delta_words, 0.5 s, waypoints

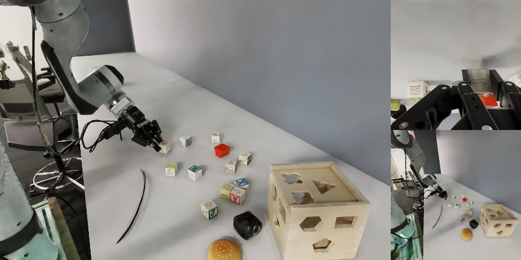R -154 441 784, 66 70 -29, 40 0 91, 30. Camera 471, -3 44 90, 100 6 0

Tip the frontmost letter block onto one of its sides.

R left 7 down 12 away 4 tipleft 1 close 30
